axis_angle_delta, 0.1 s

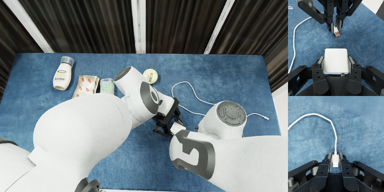R 402 -238 36, -1 0 -100, -99 15 1, 13. L 451 -147 33, -33 -56 -76, -86 51 0, 47. Camera 245 -43 843, 39 2 -92, 0 -100 -2

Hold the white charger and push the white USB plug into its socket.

right position: 0.0 0.2 0.1; rotation: -0.04 0.00 -1.00 9.0; gripper: 0.0
left position: -0.1 -0.7 -0.6; rotation: -0.08 -0.07 -0.99 1.2; gripper: 0.7
